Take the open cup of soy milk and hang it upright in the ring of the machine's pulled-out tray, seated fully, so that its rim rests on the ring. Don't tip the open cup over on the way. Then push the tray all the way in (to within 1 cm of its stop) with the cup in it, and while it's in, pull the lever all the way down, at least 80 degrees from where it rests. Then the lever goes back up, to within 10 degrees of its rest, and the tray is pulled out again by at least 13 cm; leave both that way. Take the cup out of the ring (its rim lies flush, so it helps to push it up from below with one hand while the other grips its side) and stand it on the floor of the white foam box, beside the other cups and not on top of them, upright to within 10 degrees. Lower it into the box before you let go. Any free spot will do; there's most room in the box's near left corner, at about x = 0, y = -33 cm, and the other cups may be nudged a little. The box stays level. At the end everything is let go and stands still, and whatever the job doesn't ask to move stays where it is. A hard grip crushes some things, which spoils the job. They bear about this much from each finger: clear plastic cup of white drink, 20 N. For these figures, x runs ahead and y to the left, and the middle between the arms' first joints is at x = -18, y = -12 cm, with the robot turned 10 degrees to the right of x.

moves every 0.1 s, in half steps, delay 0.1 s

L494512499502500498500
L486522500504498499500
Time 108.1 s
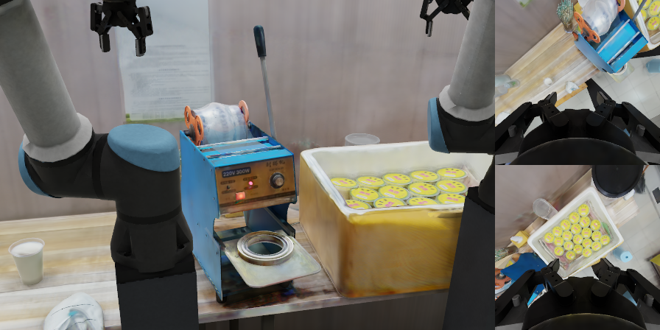C523 R628558595501600501589500455085 L431559545498600501591502458085

L468550497510496498500
L452576495517494495500
L431614491525492494500
L410646490532490491500
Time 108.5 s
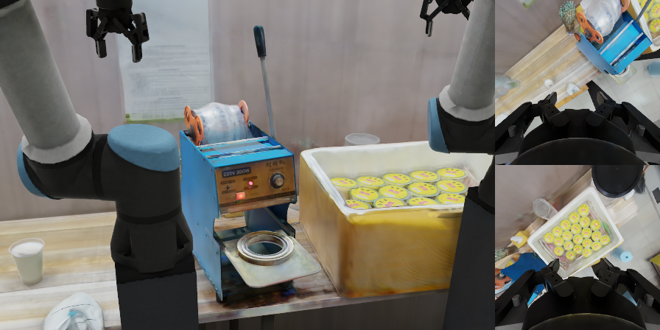C523 R628558595501600501589500455085 L427565545500600506591503459085

L395672488538488490500
L385688486542488488500
L379696483545486487500
L377700481545486487500
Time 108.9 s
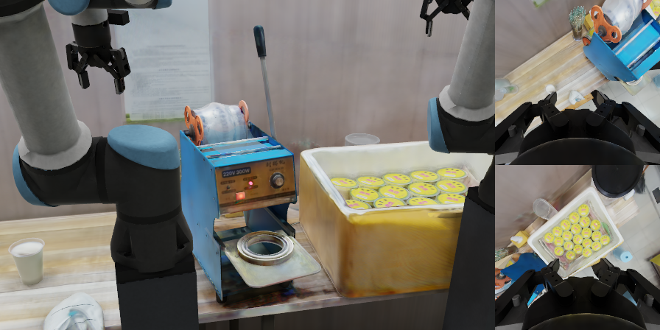C523 R628558595501600501589500455085 L414585545504597522593505465085

L376700479547486487500
L376700477547486487500
L380694475545486487500
L384688476544486489500
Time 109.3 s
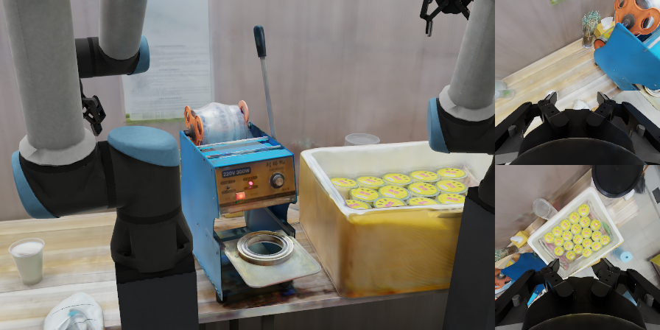C523 R628558595501600501589500455085 L399609544507591541596505471085

L389684474542486488500
L392680477542486488500
L392684477542486488500
L390688477545486487500
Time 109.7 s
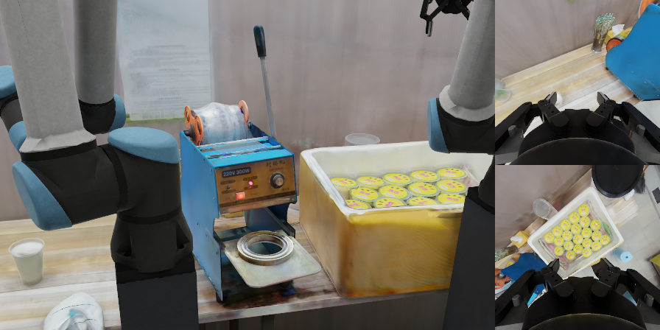C523 R628558595501600501589500455085 L385631542509582557597505478085

L386692478545486487500
L382698478547486487500
L382698479547486487500
L384698480545486487500
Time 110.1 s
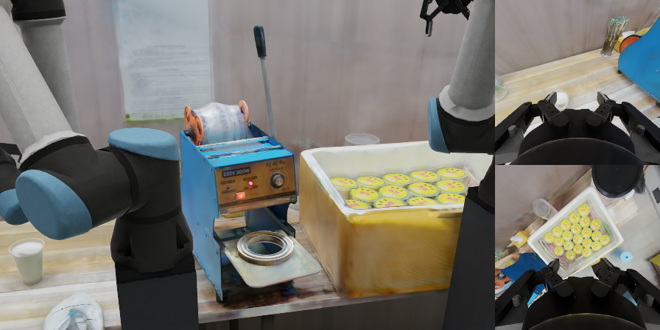C523 R628558595501600501589500455085 L370653541509569572599503485085

L396680480540488488500
L408662482536490489500
L430628483528492492500
L447598488521494493500
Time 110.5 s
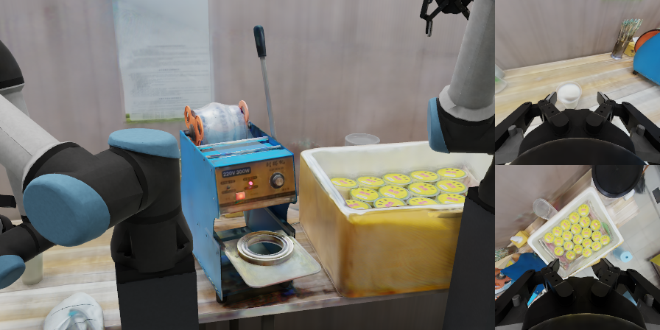C523 R628558595501600501589500455085 L357674539508555583599501490085

L467564491513496496500
L481540493509498497500
L491522495
L499512496
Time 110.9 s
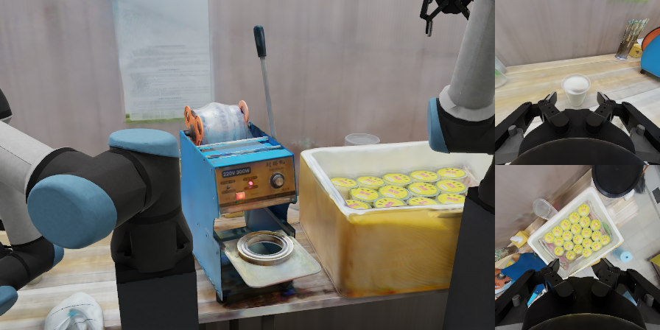C523 R628558595501600501589500455085 L353681539507551586600500491085

L500506498
L502504498
hold
hold
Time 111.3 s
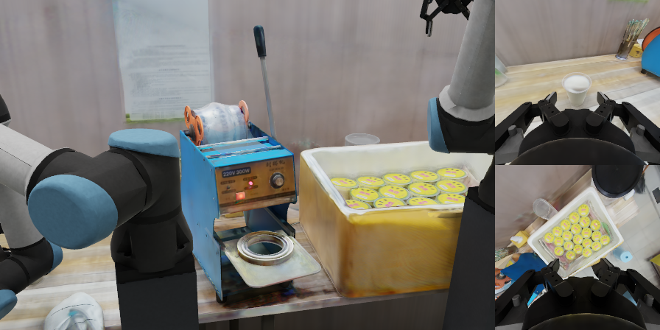C523 R628558595501600501589500455085 L353682538507550586600500491085

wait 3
L501508504
L501518508
L501542522
L501564535
L502578553
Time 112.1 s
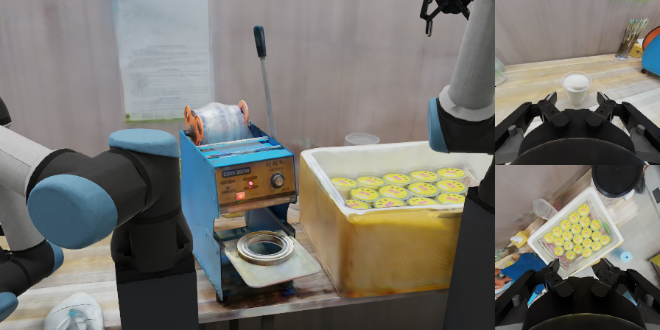C523 R628558595501600501589500455085 L353685540508550586600500492085

L502586565
L503572569
L505554572
L504534563
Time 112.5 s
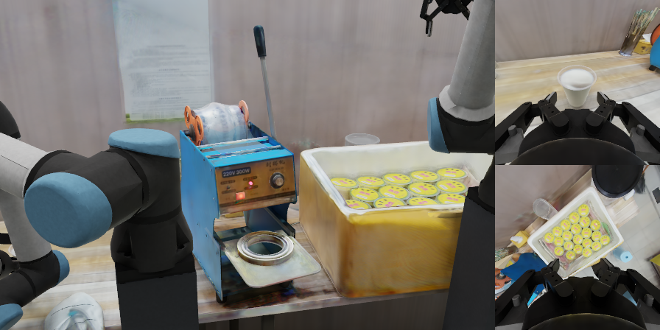C523 R628558595501600501589500455085 L354694547508550586600500491085

L504520555
L503510547
L502506539
L502502529
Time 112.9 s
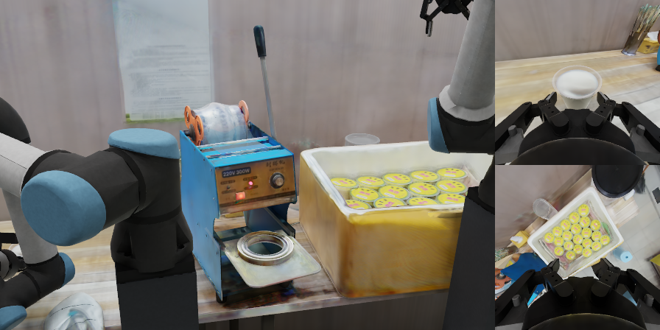C523 R628558595501600501589500455085 L354697553508550586600500491085

L501502518
L500500512
L501500508
L501500504
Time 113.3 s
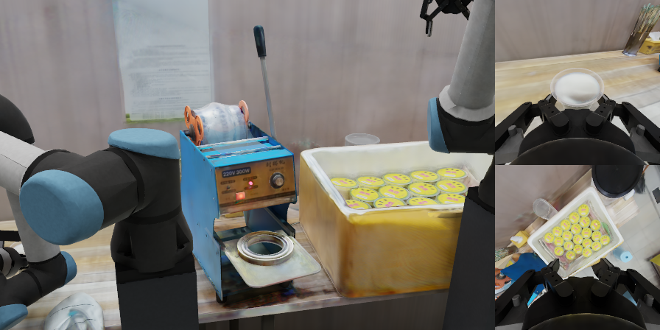C523 R628558595501600501589500455085 L354697555508550586600499491085

L499500504
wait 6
L500500500500500500490
L500498500500500500490
L500488500500500500490
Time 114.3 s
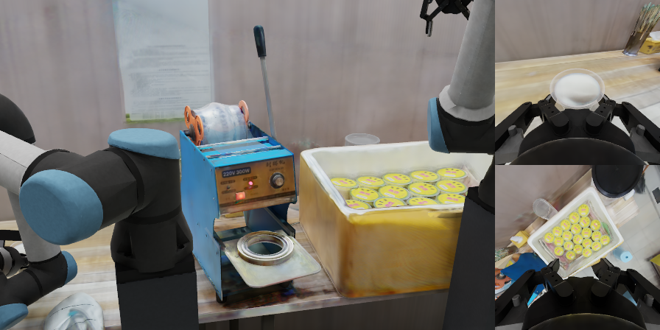C523 R628558595501600501589500455085 L354697556507550586600500491085

L500476500
L500462498
L500450498
L503430492
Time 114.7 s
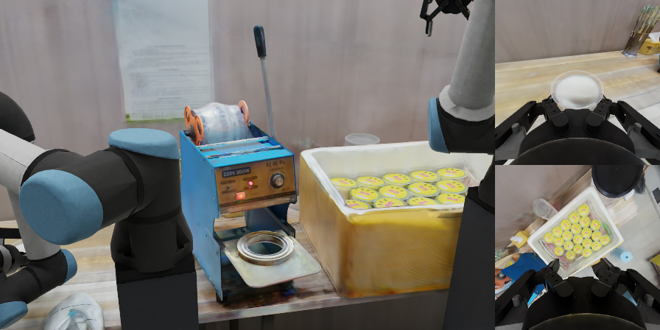C523 R628558595501600501589500455085 L354694556508550586600500491075

L506414487
L507400483
L507390479
L507404481
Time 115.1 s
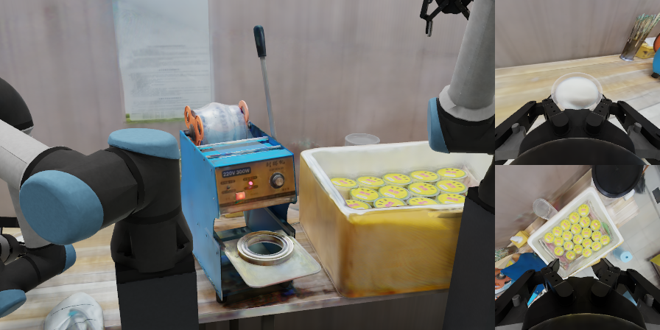C523 R628558595501600501589500455085 L355685554508550586600500491075

L506420485
L504444490
L503464494
L501478496
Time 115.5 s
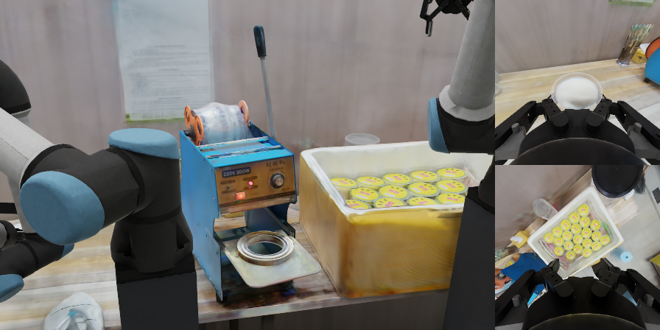C523 R628558595501600501589500455085 L356676552508550586600500491075

L500486498
L500490498
L498492498
L498494500
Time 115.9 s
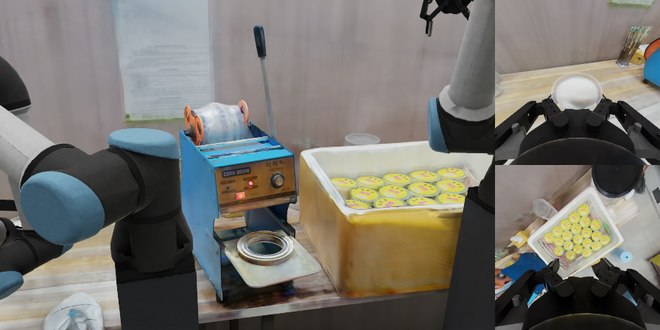C523 R628558595501600501589500455085 L356675552508550586600500491075

L498496500
hold
hold
hold
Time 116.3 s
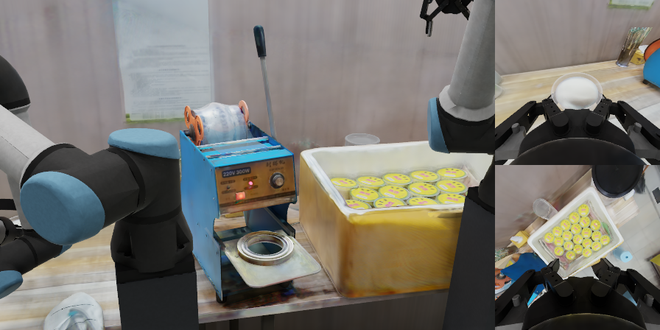C523 R628558595501600501589500455085 L356674552507550586600500491075

hold
L506492503500498500500
L511480508498496500500
L526450518498490500500
L538424526498486500500
L557386539498478500500
L571356550498474500500
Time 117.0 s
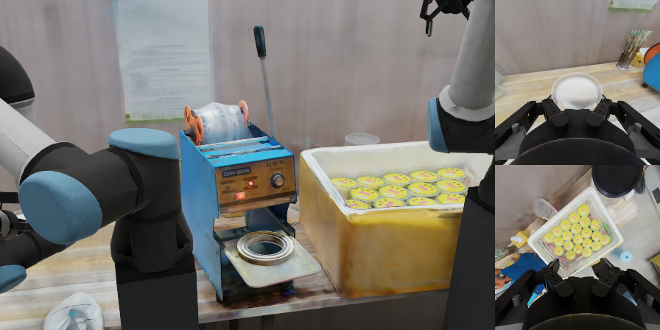C523 R628558595501600501589500455085 L359668554504551586600499496075

L582334557498470500500
L590320561500466500500
L593312563500466500500
L594308561500464500500
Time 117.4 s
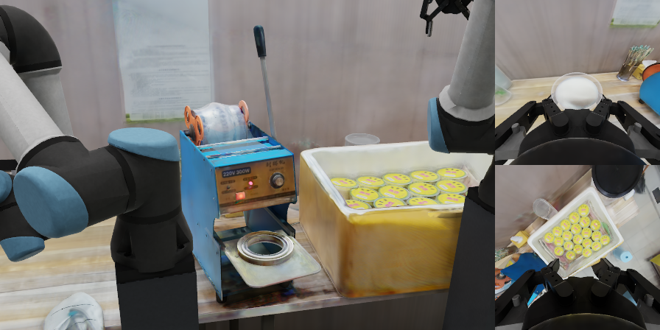C523 R628558595501600501589500455085 L369648561493552585600499508075

L596308562500464500500
L598308560500464500500
L603310555500464500500
L605312551498464500500
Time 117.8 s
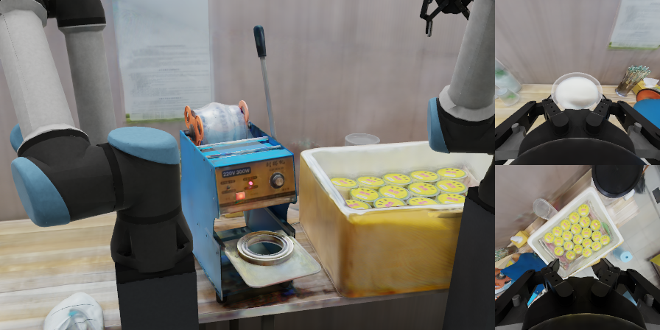C523 R628558595501600501589500455085 L380625569481553583597499523075

L615316542498466500500
L620318535498466500500
L632324523500468502500
L640330514500470502500
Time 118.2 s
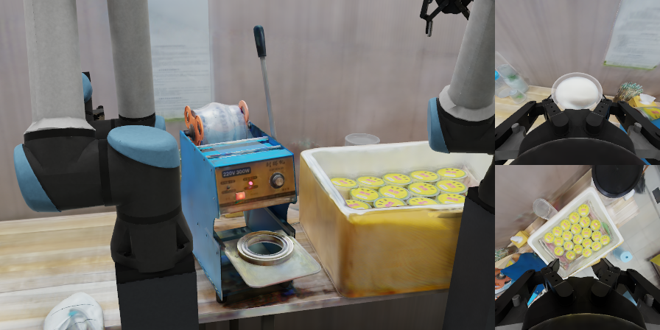C523 R628558595501600501589500455085 L394603575470554579593499536075

L650342499500472502500
L656354486500474502500
L656374472502478502500
L654392459502482502500
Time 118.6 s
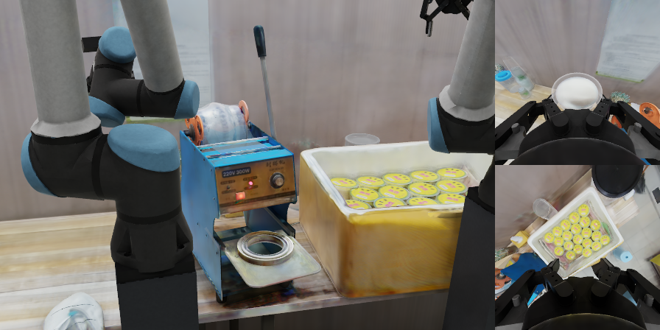C523 R628558595501600501589500455085 L412585576461555574588500547075

L645414452502486502500
L640430445504490503500
L635442442504492503500
L633452438504494503500
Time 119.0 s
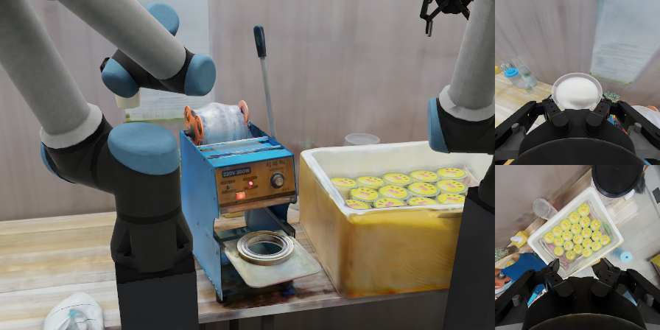C523 R628558595501600501589500455085 L428576570456555571585500552075

R494500501502494500500 L634458432504496503500
R490502500504488503500 L639464427
R475504502507470505500 L653470413
R461504502511454508500 L667476401506498503500
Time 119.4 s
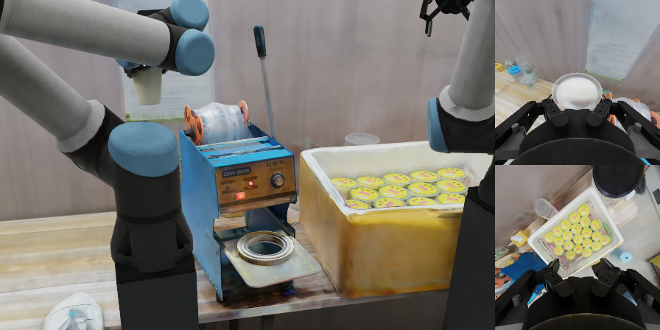C523 R627559595500600501591500458085 L442573564455555570584501554075

R447506504514434512500 L684486383506498503500
R435506504518418515500 L697496369508500503500
R428508505522408518500 L703510356508500503500
R426508505524400518500 L702522347509500505500
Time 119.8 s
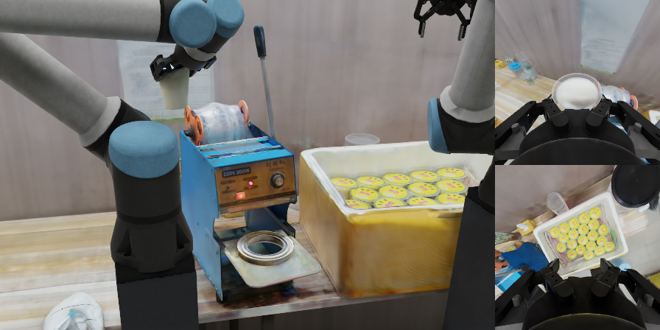C523 R621559595494600506599507485085 L461574554455556570584501554075

R426508505526396518500 L696538344509502505500
R427506503526394518500 L684552349510504504500
R427506503527394518500 L670570355508504503500
R429506503527394518500 L661584361506506501500
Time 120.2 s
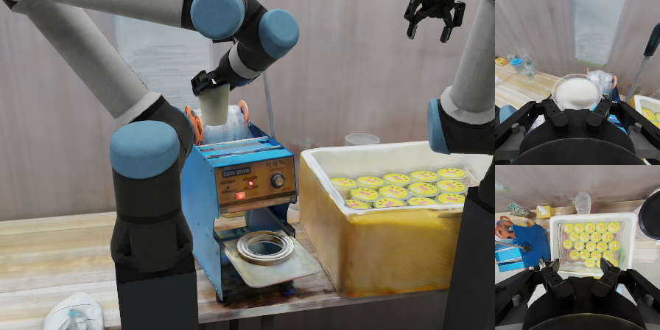C523 R612561596482598511595514528085 L484579536455553571585501553075

R429506503527394520500 L652602370504508501500
R429506503525394520500 L647616377504510501500
R429506501525394520500 L632640395506514503500
R429508501525394520500 L619660413508516503500
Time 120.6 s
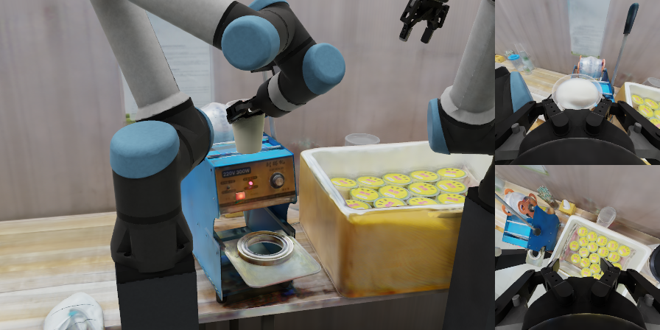C523 R604561596469595510572516568085 L503591521457552574586500550075

R429508501525394520500 L582680454511518506500
R427508501525394520500 L548694489513522506500
R425508500525394520500 L517698519513520506500
R423506502525394520500 L498698538513520506500
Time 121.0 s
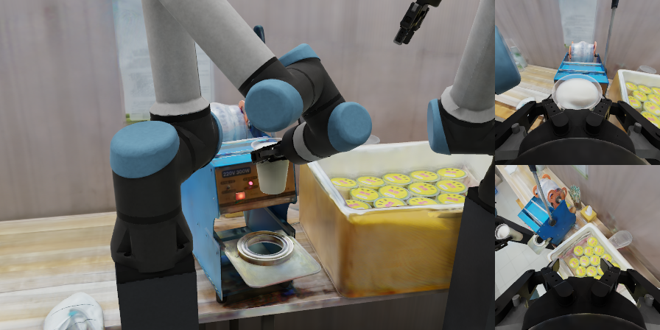C523 R595563596458591504535512593085 L512613515462548579590500544075

R427506503524402518500 L487682543511516506500
R431504503522410516500 L486670540509512505500
R443504501518428513500 L485634532507508505500
R455502501515446510500 L488604524506504503500
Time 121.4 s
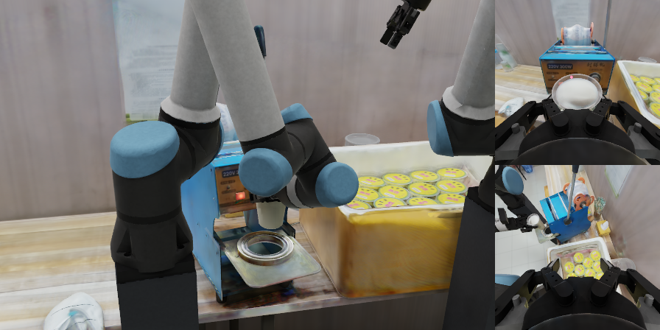C523 R587564596453588494495504600085 L511635520465544583592500538075

R469500501509464507500 L491568517
R482498501505478505500 L494540511
R490498502504488503500 L497522508
R493496503 L499510506
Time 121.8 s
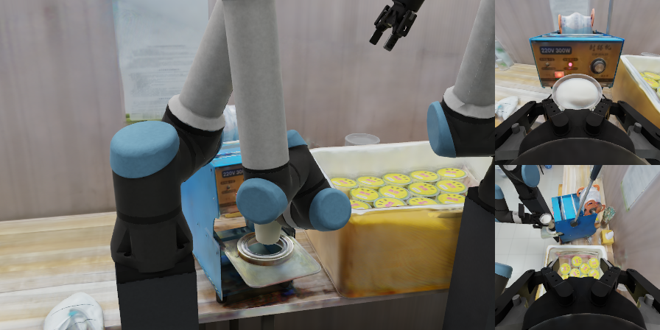C523 R583564596451587490480500598085 L510643521466543583593500538075

R495496503 L499504504
R497496504
R498496502
hold
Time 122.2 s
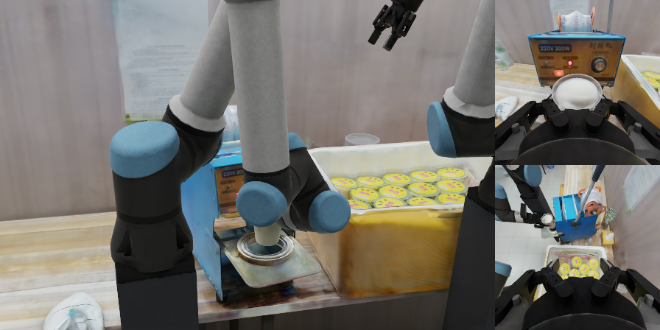C523 R583564596451587490479500598085 L510643522466543584593500538075

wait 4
L500510500
L498522500502500500500
L498542502504500501500
L498560502506500503500
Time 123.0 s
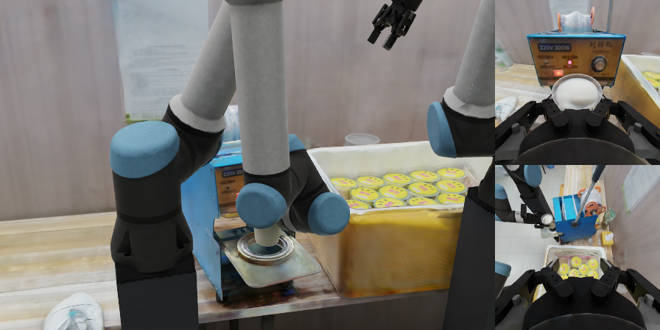C523 R583563596451587490479499598085 L510645522466542584593500538075

L500570502
L500576502
L499572506
L498568510
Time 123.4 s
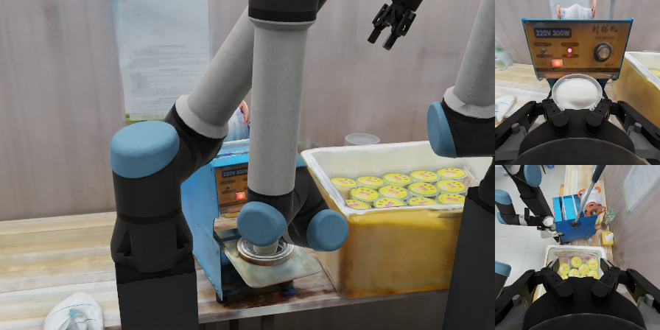C523 R583563596451587490479499598085 L509653523465540585593501538075

L498560512504502501500
L496554514
L498540512512502504510
L499530508517500507510
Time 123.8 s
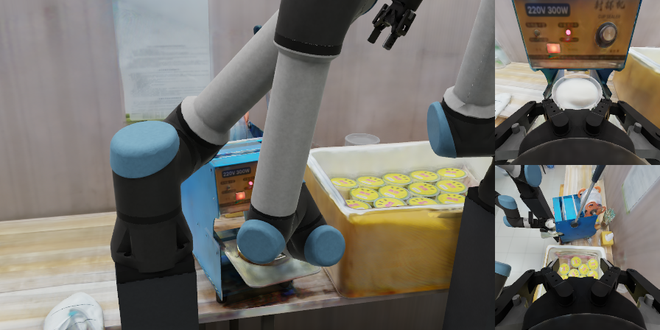C523 R583563596451587490479499598085 L509660524466538586593501537075

L499520506525500508510
L502512502529500511510
L502508498529500511500
L505506495527500510500
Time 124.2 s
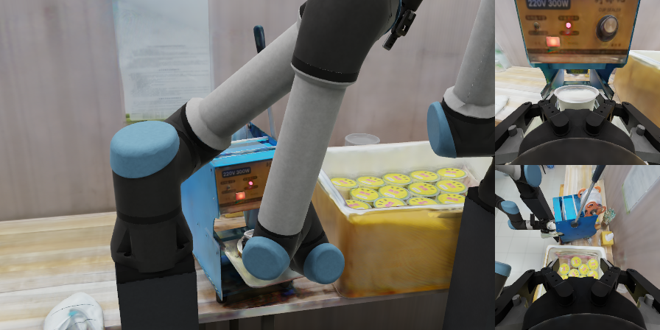C523 R583564596451587490479499598085 L509662525464528589593500537085

L509504481519500507500
L515502470513500506500
L518500460508500503500
L520500452
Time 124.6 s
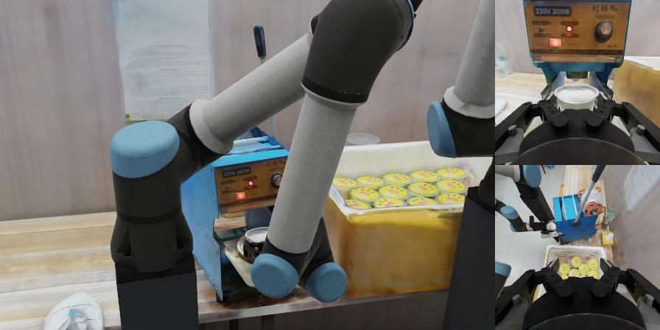C523 R583564596451587490479499598085 L510662523463520591593500537085

L520500452
L517500454
L513500466
L510500475
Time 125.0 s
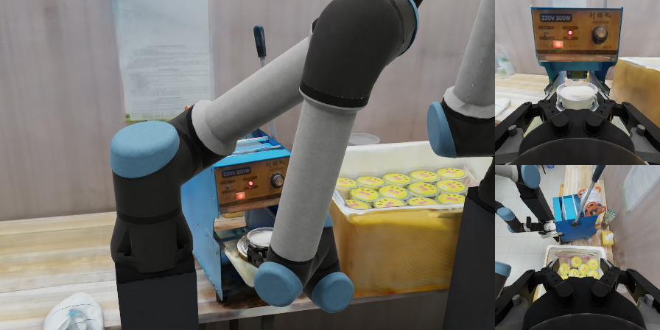C523 R583564596451587490479499598085 L512662518463519591593500537085

L506500485
L505502491
L505502495
L503502496
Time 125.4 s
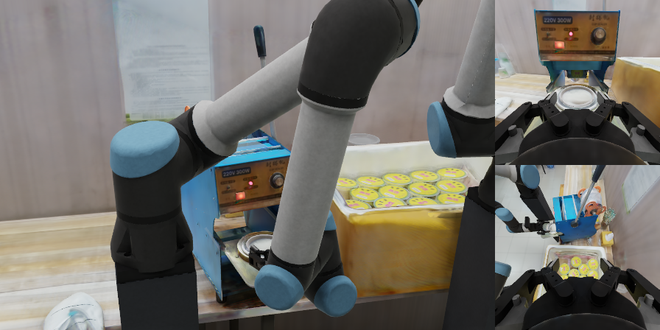C523 R583564596451587490479499598085 L512662516463519591593500537085

hold
hold
hold
hold
L503496494499502504460
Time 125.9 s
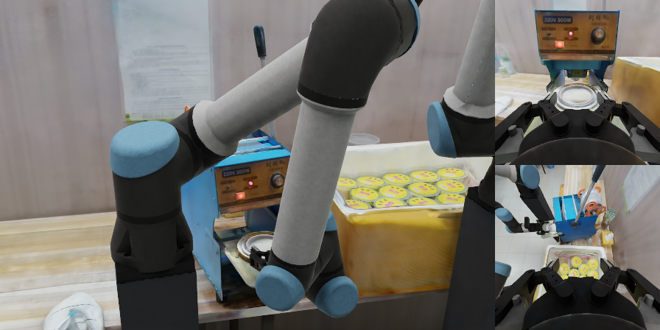C523 R583564596451587490479499598085 L513662516463519591593500537085

L506494485499502508460
L517486458495504521460
L526482435490506535490
L533480418483508560460
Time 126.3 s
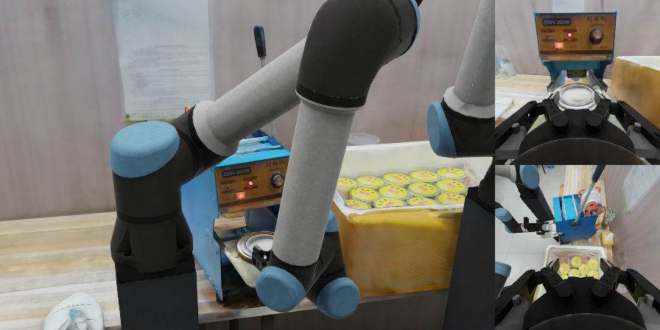C523 R583564596451587490479499598085 L514661513463518591593505536060

L537480409477510581466
L539482403471512609479
L540484401464514630481
L540488401459516647489
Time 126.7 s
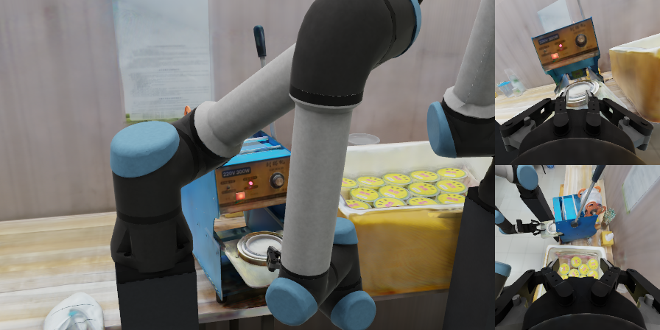C523 R583564596451587490479499598085 L518659502462514591586541530028

L538494401457516657500
L534516414458514651500
L528536425461512644500
L515562454466510624500
